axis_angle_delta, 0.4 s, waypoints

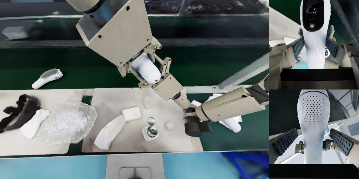R 602 -19 304, 36 73 58, -42 68 -60, 76. L 572 -27 316, 33 -34 -88, 41 -79 46, 53. Base. Head 0 63. Camera 382 0 527, 46 0 -89, -1 -100 0

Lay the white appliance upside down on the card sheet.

right position: 0.4 0.7 0.5; rotation: 0.59 -0.80 -0.08 0.6; gripper: 3.6
left position: 0.0 0.0 0.0; gripper: 1.1
base: 0.0 0.0 0.0
head: 0.1 0.2
